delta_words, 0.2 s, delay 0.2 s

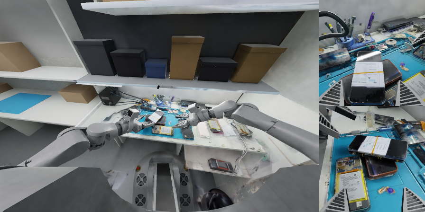R 119 534 424, -73 63 26, 34 0 94, 90. L -85 496 414, 48 55 69, 79 7 -61, 86. Base. Camera 590, 0 66 75, 100 1 0

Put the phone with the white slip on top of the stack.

R tipaway 0 open 1 L left 1 up 1 near 4 tipaway 0 open 1 B500500500
